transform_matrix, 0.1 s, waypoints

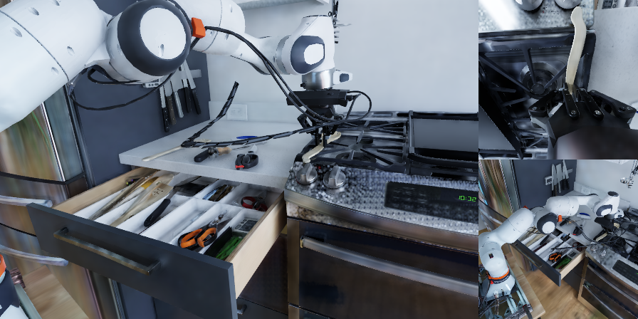R 820 -99 60, 14 -1 -99, -20 98 -4, 19. Camera 39 -502 318, 68 65 -33, 68 -73 -6
matrix: -0.970 -0.202 0.136 0.820 -0.206 0.979 -0.010 -0.099 -0.131 -0.037 -0.991 0.060; gripper: 0.019

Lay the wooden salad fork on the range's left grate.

matrix: -0.970 -0.202 0.137 0.822 -0.206 0.978 -0.016 -0.099 -0.130 -0.044 -0.991 0.062; gripper: 0.000
